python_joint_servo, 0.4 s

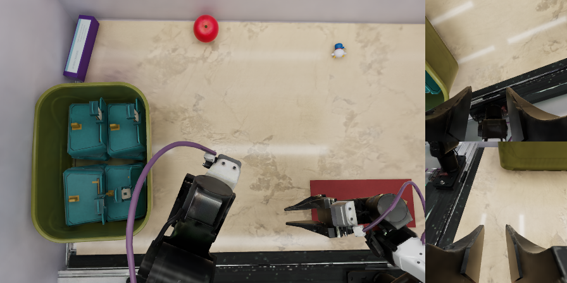R joints 29 86 28 48 -66 -9, 207 -14 160, -10 99 -8, 99 10 -2, 30. L joints -23 80 91 -80 0 0, 239 206 260, 33 -14 -93, -38 -92 0, 40. Camera 307 199 870, 12 -4 -99, -1 -100 4
right.servo_j([0.505, 1.506, 0.491, 0.835, -1.158, -0.154])
right.gripper.move(0.030)
left.servo_j([-0.395, 1.392, 1.590, -1.395, 0.000, -0.006])
left.gripper.move(0.040)

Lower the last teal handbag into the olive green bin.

finish()
